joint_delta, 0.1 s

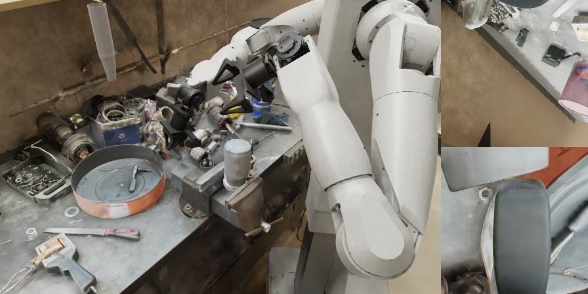R joints -60 -24 82 93 41 -23 74, 592 59 153, 37 6 -93, 62 72 29, 17. L joints 11 57 -11 -154 -60 -4 91, 404 210 431, 79 -3 -61, -30 84 -44, 89. Camera 322 976 833, 9 -80 -59, -99 -11 0

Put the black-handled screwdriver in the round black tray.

R505529485447507470474483
